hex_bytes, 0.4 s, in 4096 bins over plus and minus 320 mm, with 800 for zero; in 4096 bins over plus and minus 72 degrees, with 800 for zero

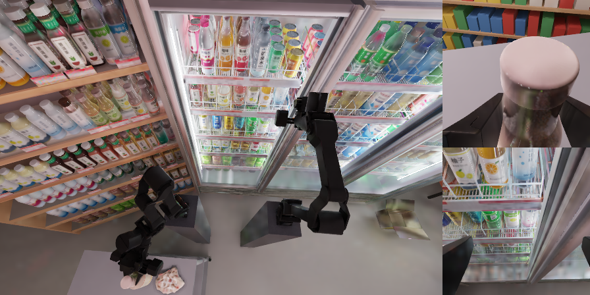R 304 594 495, 5 66 75, 100 2 -8, 85. L -328 841 -78, -25 45 -85, -96 0 28, 36. Camera 1012, 0 86 51, 100 0 0

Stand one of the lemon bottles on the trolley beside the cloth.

8008008008008008000397AD7FB82D800800800FFF
